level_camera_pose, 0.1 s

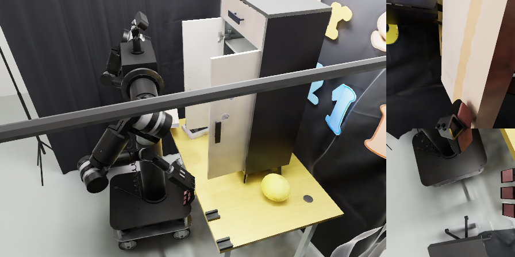R -108 1304 1134, 17 65 74, 22 71 -67, 94, tips -32 88 163, 13 187 209, 9 213 185, 11 232 154. L -272 1323 1923, 1 36 93, -62 -73 28, 42, tips -28 -98 154, -16 -151 164, -24 -171 138, -25 -187 109. Base. Camera 1475, 0 62 79, 100 0 0
R473826534517565574522571433094t500500500i500500500m500500500r500500500 L432831731501536593438427528042t500500500i500500500m500500500r500500500 B500500500

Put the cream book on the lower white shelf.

Rt499500500 L432831731501536593438427528041i500499500m499500500r499500500 B498490499
